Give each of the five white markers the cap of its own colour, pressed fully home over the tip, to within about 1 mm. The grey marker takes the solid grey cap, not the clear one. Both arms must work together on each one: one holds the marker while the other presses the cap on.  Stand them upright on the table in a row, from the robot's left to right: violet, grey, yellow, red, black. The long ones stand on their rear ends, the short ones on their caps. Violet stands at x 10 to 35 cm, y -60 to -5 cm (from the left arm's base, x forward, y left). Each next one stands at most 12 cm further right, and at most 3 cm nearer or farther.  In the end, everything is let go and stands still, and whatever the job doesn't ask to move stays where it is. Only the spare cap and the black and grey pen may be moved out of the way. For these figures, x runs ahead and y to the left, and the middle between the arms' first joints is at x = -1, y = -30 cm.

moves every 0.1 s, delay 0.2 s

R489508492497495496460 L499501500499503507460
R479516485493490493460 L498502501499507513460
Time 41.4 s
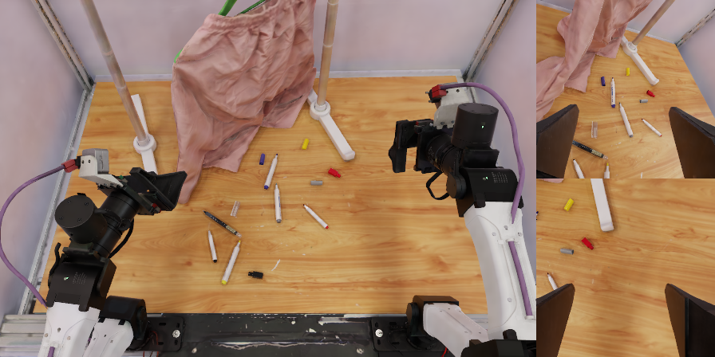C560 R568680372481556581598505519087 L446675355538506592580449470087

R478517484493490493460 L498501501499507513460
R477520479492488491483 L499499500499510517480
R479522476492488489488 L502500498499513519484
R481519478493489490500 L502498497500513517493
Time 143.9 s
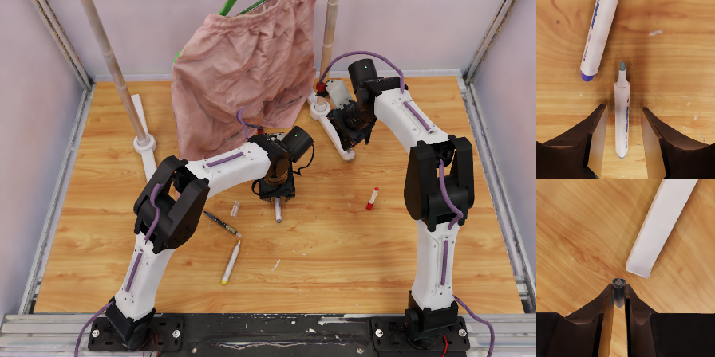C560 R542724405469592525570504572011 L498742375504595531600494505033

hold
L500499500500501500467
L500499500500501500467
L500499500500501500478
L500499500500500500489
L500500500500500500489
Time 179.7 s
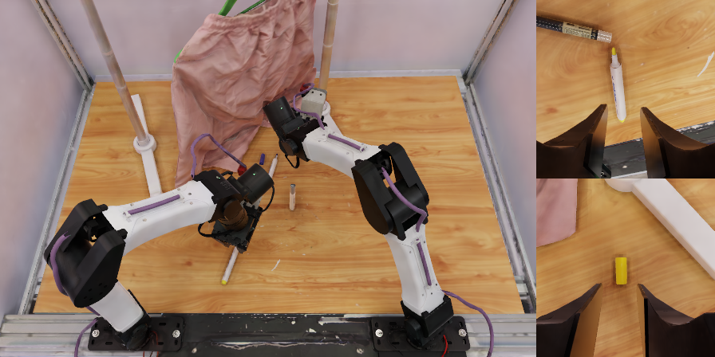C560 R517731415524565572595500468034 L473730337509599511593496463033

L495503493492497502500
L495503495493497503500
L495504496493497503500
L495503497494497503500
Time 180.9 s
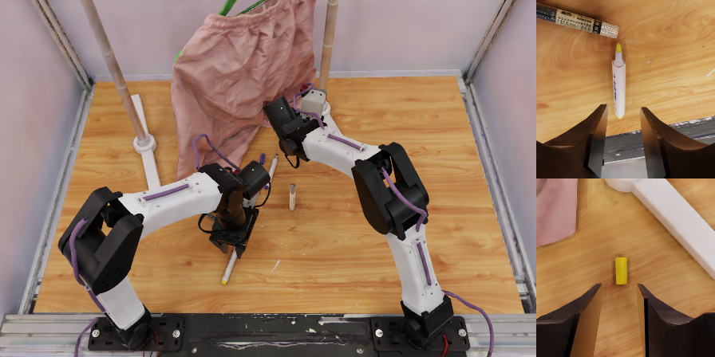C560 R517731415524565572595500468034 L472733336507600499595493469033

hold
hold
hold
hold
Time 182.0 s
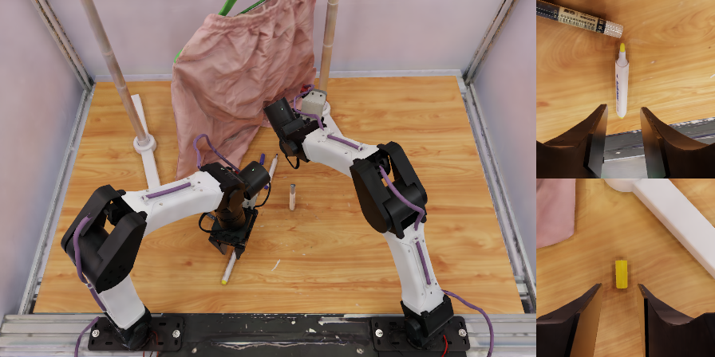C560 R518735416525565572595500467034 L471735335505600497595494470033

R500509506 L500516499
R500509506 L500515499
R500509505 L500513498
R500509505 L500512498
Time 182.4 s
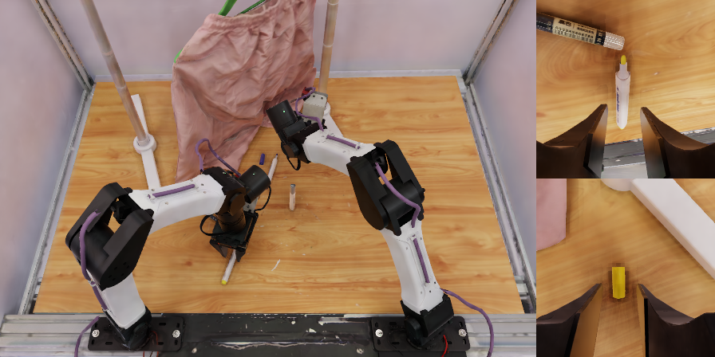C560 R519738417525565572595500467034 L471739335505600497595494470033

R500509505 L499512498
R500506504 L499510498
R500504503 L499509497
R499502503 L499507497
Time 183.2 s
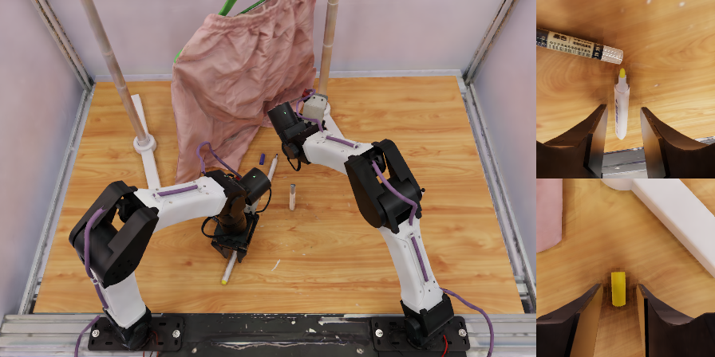C560 R519740418524565572595500468034 L472741336506600498595494470033

L499503498
L500501500
hold
hold
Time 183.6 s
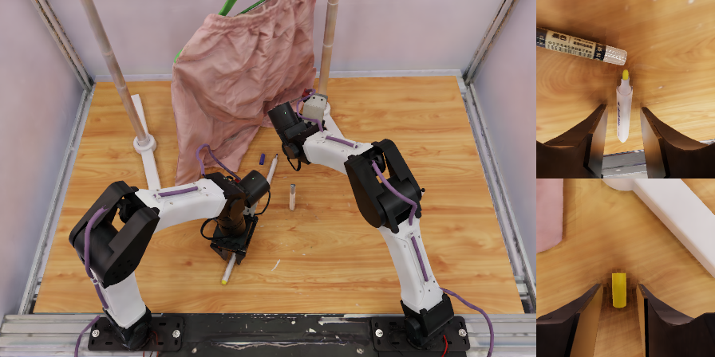C560 R519740419524565572595500468034 L471742335506600498595494470033

hold
R499500500500500500466 L500499500500501500468
R499500500500500500466 L500499500500501500468
R499500500500500500478 L500499500500501500478
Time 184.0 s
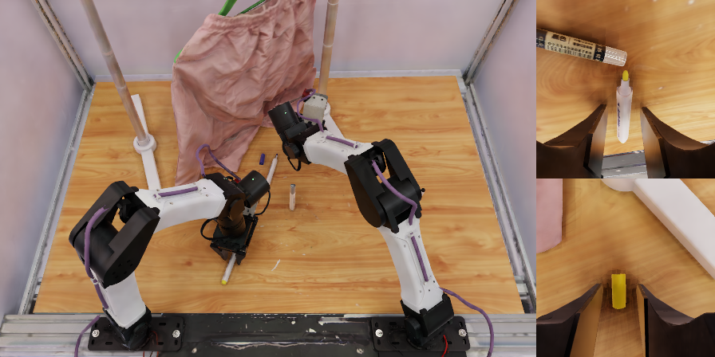C560 R519740419524565572595500468023 L471743335506600498595494470023

R499499500500500500490 L500499500500501500489
R499499500500500500490 L500499500500501500489
R500499500500500500490 L500499500500501500489
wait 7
R500488500499502502490 L501488501503500498490
R500478499497505504490 L500476501506499496490
R500471495494510509490 L500469500513497493490
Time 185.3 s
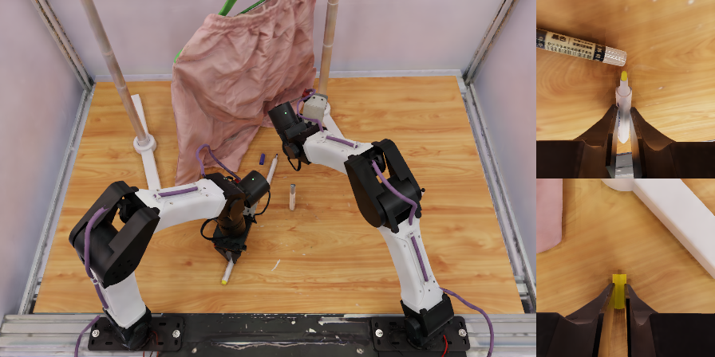C560 R519741419524565572595500468011 L471743335506600498595494470012

R501467492492514513490 L499465499519496490490
R505469483489517516490 L499469497523495489490
R508472474486519517490 L502474498524493488490
R510470466485520518490 L509476504525492487490
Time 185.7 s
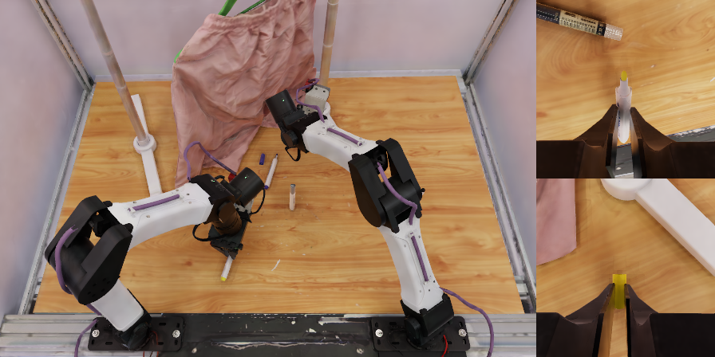C560 R518732419524571567591507460011 L470733334514598512594490468012

R509463462485520519490 L513475509526491486490
R509456458486520519490 L519475514526490486490
R509447457488521519490 L523475517526490485490
R507451466492516515490 L519481516520491488490
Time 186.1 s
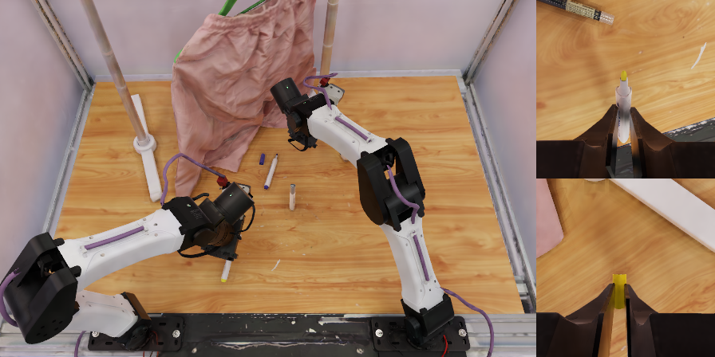C560 R520728412523583550581512443011 L472727333524591535594488468012

R507451465493516515490 L523482519520490488490
R507454463492516515490 L526481521521490487490
R507461466492514513490 L524484519519491488490
R508457465492515514490 L530483522520491487490
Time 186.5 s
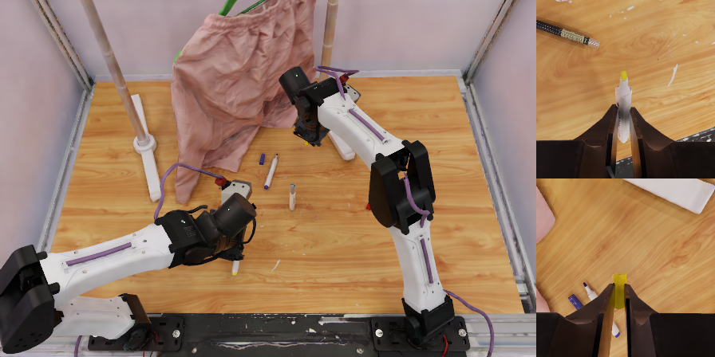C560 R522718404519590539570516430011 L478723336529581551594486469012

R508453462492516516490 L534481526522490485490
R507458466493513514490 L532483524519492487490
R508457465493514514490 L536484525520492486490
R507459464493514514490 L538484528521491485490
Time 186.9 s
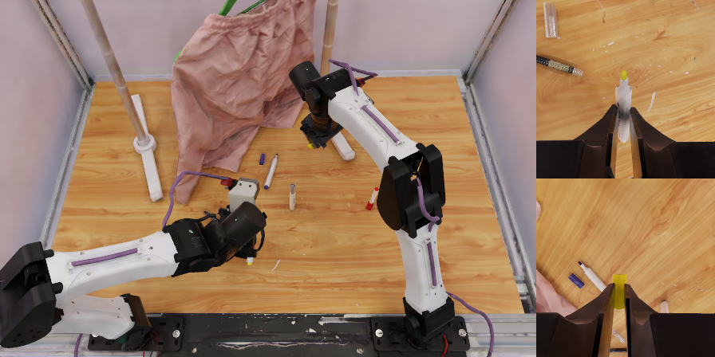C560 R524710396513595529558517420011 L487720340533569565594484469012

R506463465493513513490 L537485527520492486490
R507464464492514513490 L540484527520492485490
R508466463491514514490 L541481529521492485490
R508470464491514513490 L542480529521493485490
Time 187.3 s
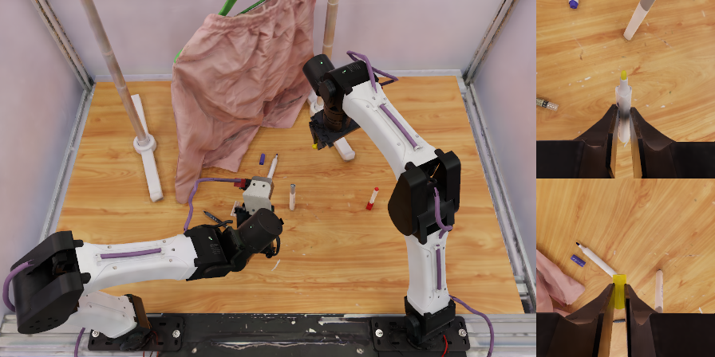C560 R525702390505597523547518413011 L496719347535556576594481471012

R508472463490514514490 L545478529521494484490
R508475461489514514490 L548471531522494482490
R506480463488513513490 L546467529521494482490
R506483465488514513490 L547466528522494481490
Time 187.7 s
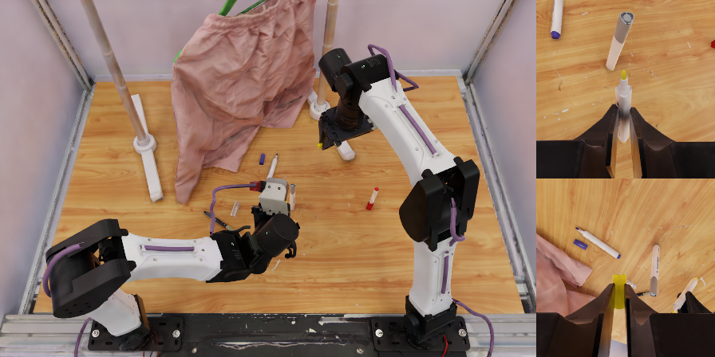C560 R528695384496598517533517407011 L506722354534542584594481471012

R506485466487515514490 L547467527522494481490
R505488468488513513490 L540469524519495483490
R505489471489513514490 L538469522519495483490
R503491475490512513490 L533467519518495484490
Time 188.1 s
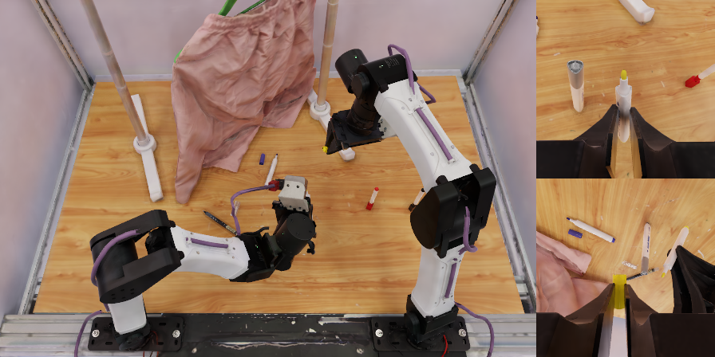C560 R530692379486599509520511403011 L519721362534524591593478471012

R501493477490511513490 L532468518517495484490
R500493481492509511490 L525473513514496486490
R499496484493508509490 L520474510512497487490
R500497486495506508490 L516475507511497488490
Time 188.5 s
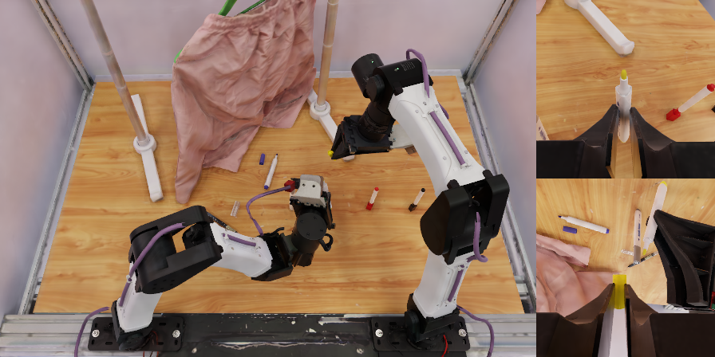C560 R532692375478597503509505401011 L528718368533509594592475470012

R500498488496505507490 L516477506510498489490
R501498489497505506490 L514480504509498490490
R500497490498504505490 L512482503508499491490
R500497490498504505490 L512483503508499491490
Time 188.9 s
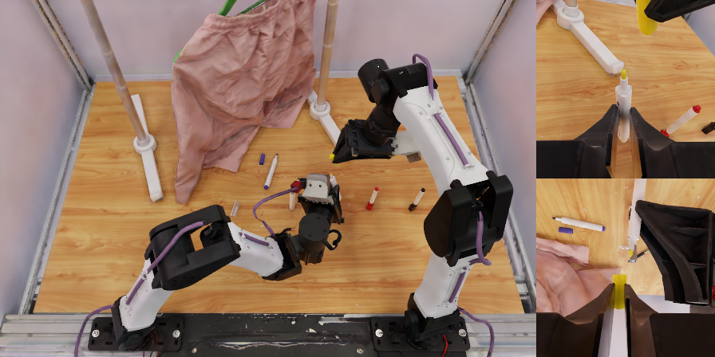C560 R532693374474596500504501400011 L532715371531500595591473470012

R500497490498504505490 L512484503507499491490
R501497490498504505490 L511485502507499492490
R500495490498503504490 L508486500505499493490
R499493491499502504490 L505487499504500494490
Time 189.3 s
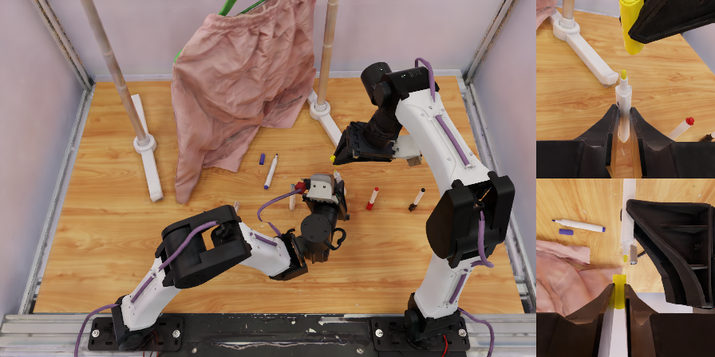C560 R533695374472596499502500400011 L535714373529494595591471470012

R498492491499502503490 L504488498503500494490
R498492490499502503490 L504489497503501495490
R499493490499502503490 L504490497502501495490
R499493491499501503490 L504491497502501495490
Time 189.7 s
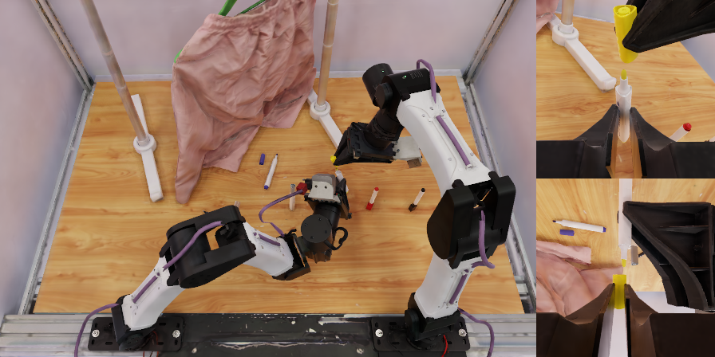C560 R533695374471596500501500400011 L535713374528492596591471470012

R499496493 L504493497501501496490
R500499496 L503494498501501497490
R500503497 L502498499
R501503498
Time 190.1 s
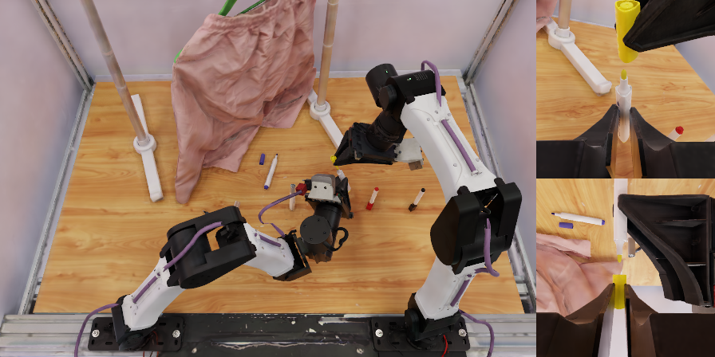C560 R532693372468595501500501400011 L536711373529489595590468469012

R501502499
hold
hold
hold
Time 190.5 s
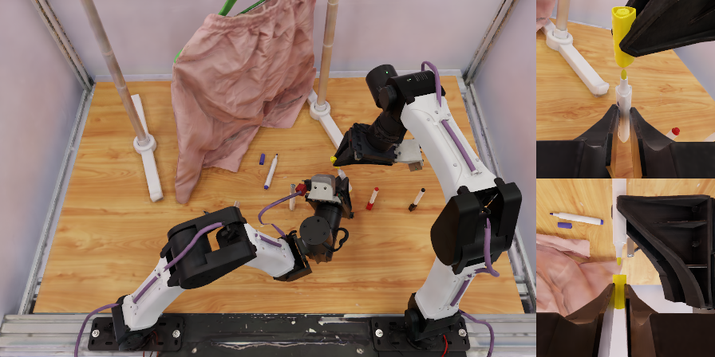C560 R533693372468595500500500400011 L536711373529489595589468469012

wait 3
R501503501500501499490
R501506501499501498490
R502507501
R503508501
R503510501
R504510502
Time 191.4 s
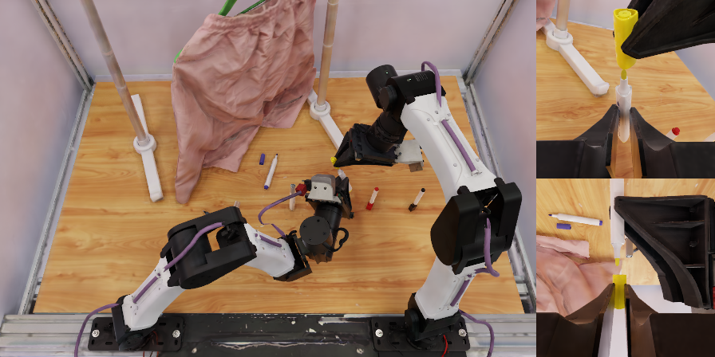C560 R533693371468595499500499400011 L536711373529489595589468469012

R504509502
R504508503
R503506504
R503505504
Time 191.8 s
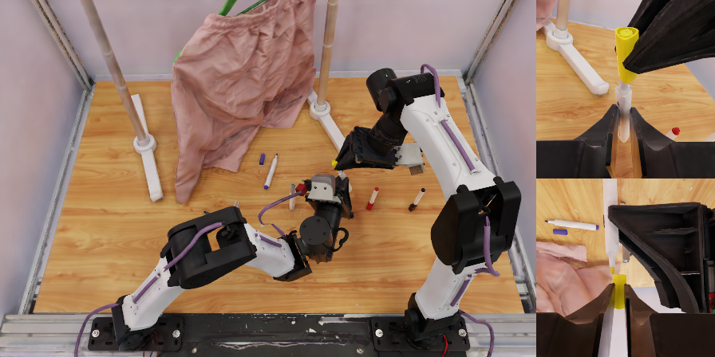C560 R533695370469595497499497400011 L536711373529489595590468469012

R502504504 L500498500
R502503504 L500498500
R502503504 L500497500
R502503504 L500498500
R502503503 L500498500
R502503502 L500498500
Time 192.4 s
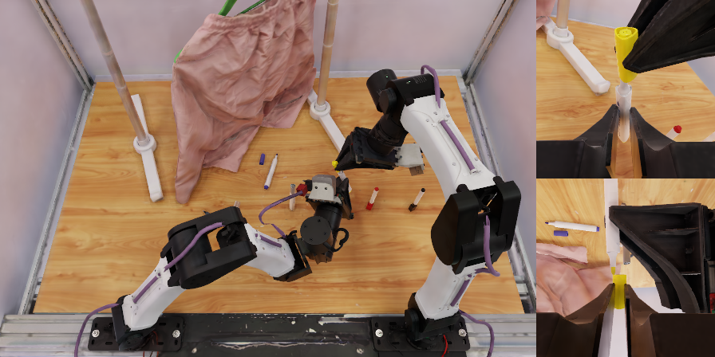C560 R533696371469595498499497400011 L536711373529490595590469469012

R502502501 L500498500
L500498500
L500498500
L500498500
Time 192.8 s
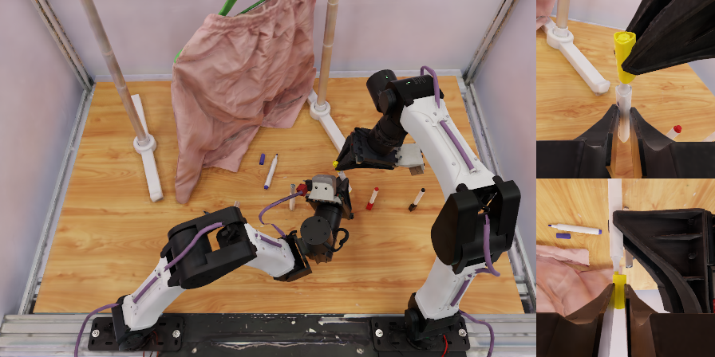C560 R534697371470595498499498400011 L536711373529490595590469469012

L500498500
R501503500500501500490
R502507501
R503510501
R504509501
R504508500
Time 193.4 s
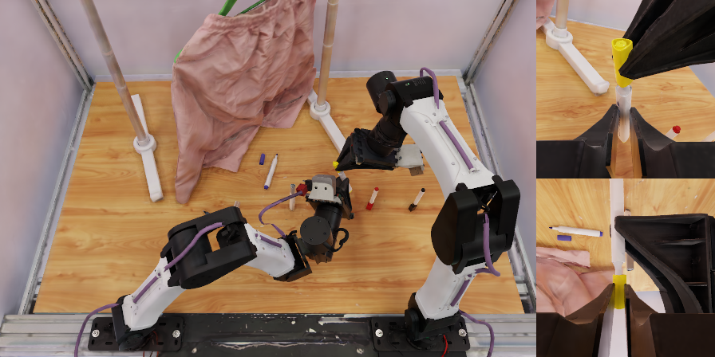C560 R535699372470595498498498400011 L536711373529489595590468469012

R504509500 L499498501
R504510500 L499497501
R505512500 L499496501
R505510500 L500495500
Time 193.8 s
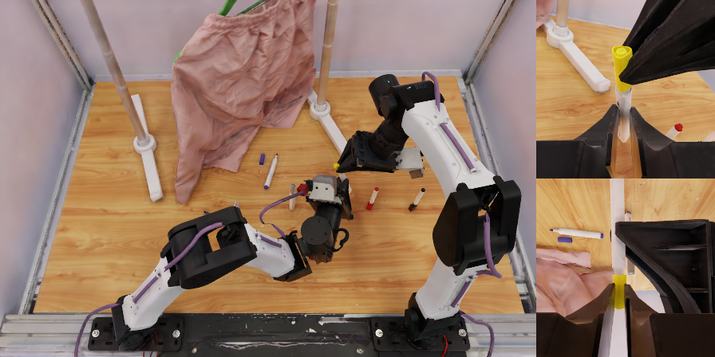C560 R535700372468595499498498400011 L536712373529490595590470469012

R505509500499500497490 L500494500
R504508500499500496490 L500493500501499497490
R504508500499500496490 L499493500501499497490
R504508500499500496490 L500493500501499497490
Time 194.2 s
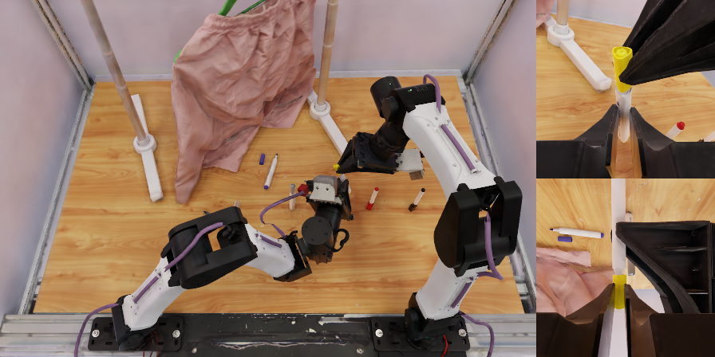C560 R535701372467594500498499400011 L536713373529491595590470469012

R505508500499501496490 L499493501501499497490
R505508500499501496490 L499494501501499497490
R505508500499501496490 L499494500501499497490
R505507500499500496490 L500494500501500497490
R505506500499500497490 L500493500501500497490
R505506500499500497490 L500493500501500497490
R505506500499500497490 L500493500
R503504500 L500496500
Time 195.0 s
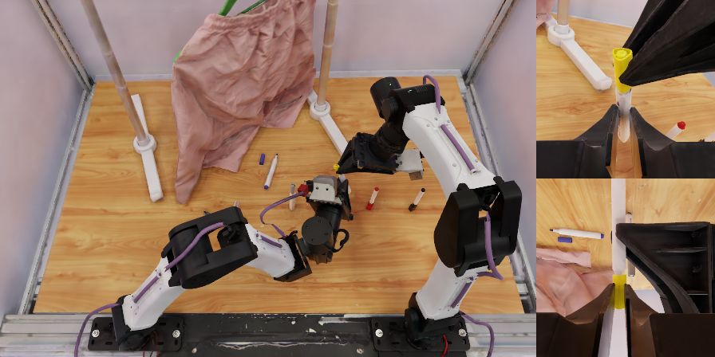C560 R535701372468595499498499400011 L536712373529490595590469469012

R503504500 L500496500
R503504500 L500496500
R503504500 L499496500
R503504500 L500497500
R503504500 L500497500
R503504500 L500497500
R503504500 L500497500
R503504500 L500497500
R503504500 L500497500
R503504500 L500497500
R503504500499500498524 L500497500
R503504500499500498524 L500497500
R503504500499500498522 L499497500
R495497498 L500508501498500505490
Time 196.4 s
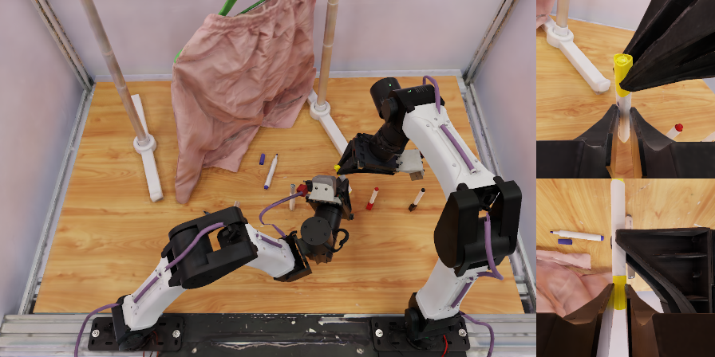C560 R537703372472596501497500400032 L536709373529487595588465468012

R493496495498499504500 L500510500498500506490
R494496495498499504500 L500510500498500506490
R494496495498499504500 L500510500498500506490
R495496495498500504500 L500510500498500506490
R495496495498499503500 L500509500498500505490
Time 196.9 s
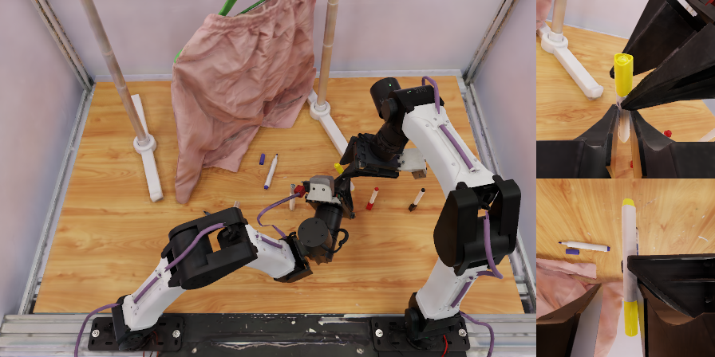C560 R538704373473596502497501400034 L537709372529486595588465468012

R500481495499499503500 L500509500498500504490
R505468496499499501500 L500509500499500504490
R506466498 L500508500
R505468508506494496500 L497515499499499509490
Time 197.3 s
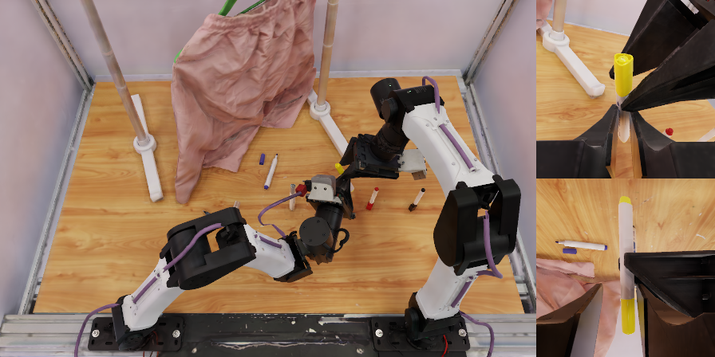C560 R538702371472596498498497400034 L537709372529488595589466468012

R505476513510490492500 L495522497499499515490
R505488525513485487500 L492528495499499521490
R504496534516483484500 L489532493500499525490
R502504539516483484500 L487534494500498525490
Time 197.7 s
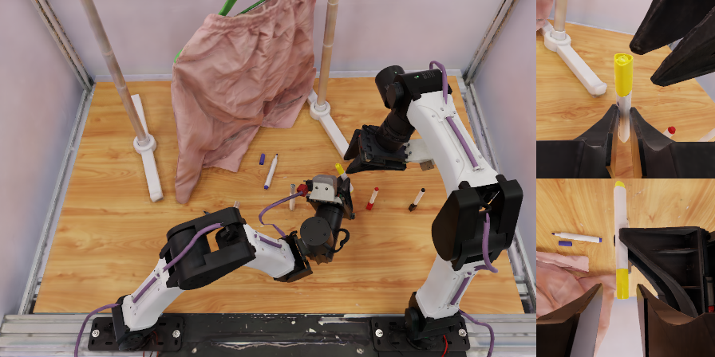C560 R540695373476597498504499400034 L536710372530489595590471469012

R502506540515485485500 L488533494500498524490
R502504539516487488500 L490530494500499521490
R502498534515490491500 L492528493499499518490
R501495532516492492500 L493529493499500515490
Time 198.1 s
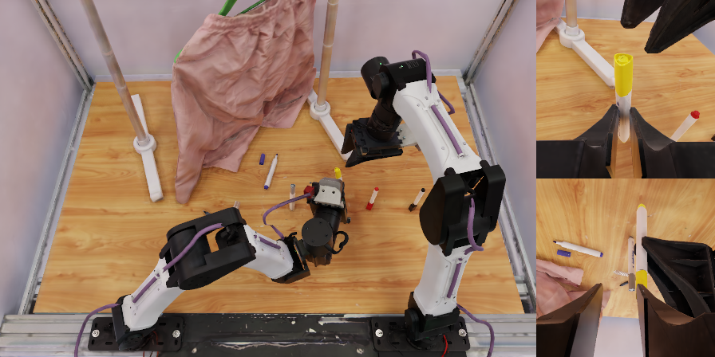C560 R539700379489599500520502402034 L534715372530494595594487470012

R499493532516493493500 L494530494499500512490
R498493532515493494500 L494530495499500510490
R498493531515494495500 L495531495499500510490
R498492530514495495500 L495534495499500509490
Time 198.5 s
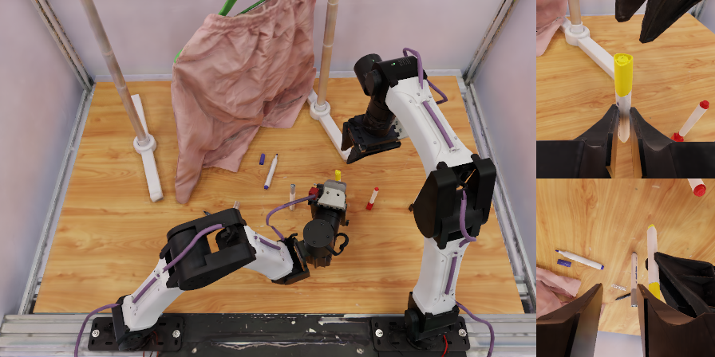C560 R540701383495600503528505404034 L533716372530495595595493470012

R498492529514495495500 L495536495499500509490
R497491530514495495500 L495538495499500509490
R497491527514496496500 L495535495499501509490
R498490525513497498500 L495531495499501508490
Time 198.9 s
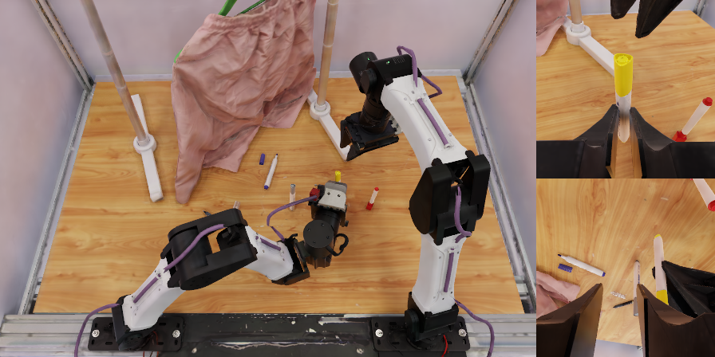C560 R540703386499600506533506406034 L533718372530496595595495470012

R498488522512499499500 L495528495499501507490
R498488521512499499500 L496527495499501506490
R498488520512500499500 L496527495499501506490
R498488520512500499500 L497525495499501506490
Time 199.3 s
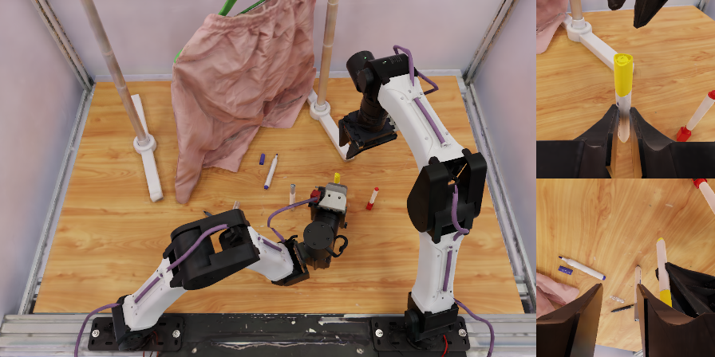C560 R540703387500600507536507407034 L532719371530496595595496470012

R497488518511500500500 L498516496499500504490
R497489514508500500500 L501504497
R498491509506500501500 L501497499
R499494504503500501500 L500496501
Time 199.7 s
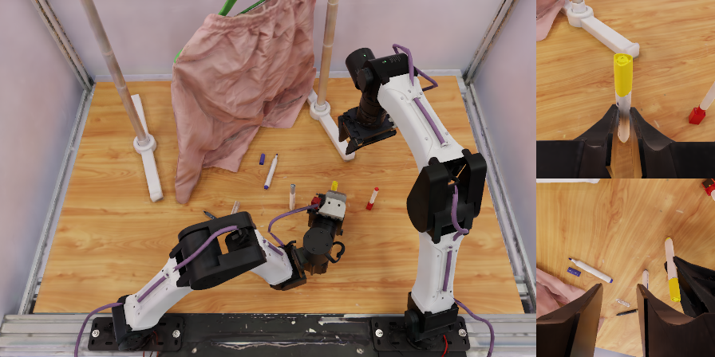C560 R539702391501599515536513408034 L531727370531500595595502469012

R500498500 L500497502
R500498497 L500497502
R501498497 L500497502
R501499497 L500497501
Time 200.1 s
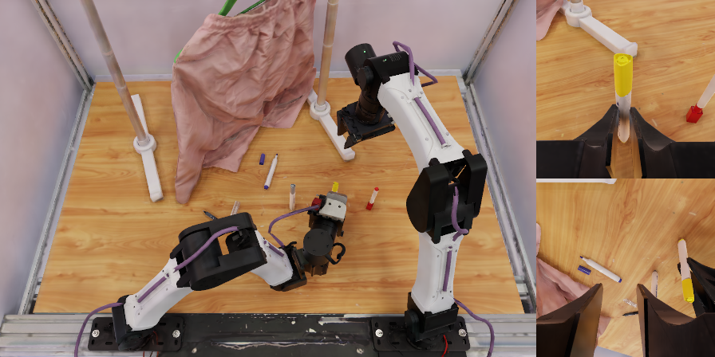C560 R539701393500598518536517408034 L531726370531499595595501469012

R501499497 L500497501
R500499497 L500497501
R500499497 L501497501
R501499497 L501497501
R500499497 L501497501
R500499497 L501498501
R500501497
R500502497
R500502498
R500502498
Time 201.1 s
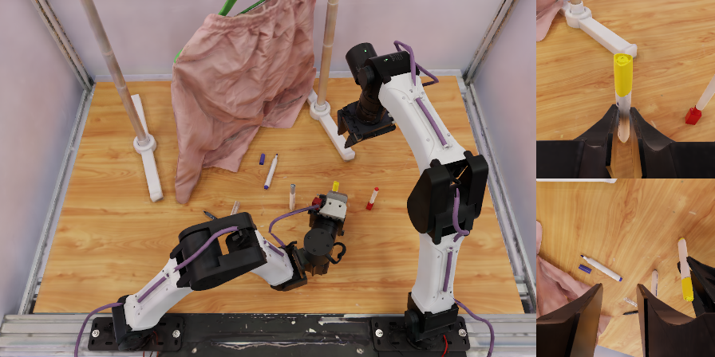C560 R539700392500598518536517408034 L532726370531499595595501469012

R501502498
R501502499
hold
hold
hold
